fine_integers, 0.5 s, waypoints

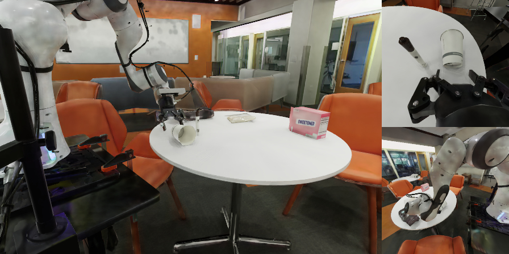R 542 89 34, -20 -69 -70, -97 25 2, 88. Camera -80 -704 366, 64 70 -30, 74 -67 0
54181,8922,3396,14926,-19198,6037,8792

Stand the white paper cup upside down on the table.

54157,7558,1686,14991,-19342,6302,8801
